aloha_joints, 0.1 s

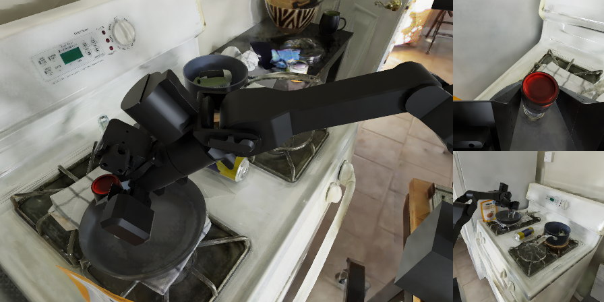R joints 36 137 121 -19 0 0, 538 386 150, 67 48 -57, 58 -81 -1, 38. Camera 244 500 508, 40 -58 -71, -82 -58 2
[0.621, 2.390, 2.111, -0.327, -0.006, 0.006, 0.45]

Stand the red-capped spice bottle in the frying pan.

[0.622, 2.393, 2.105, -0.319, -0.003, 0.007, 0.00]
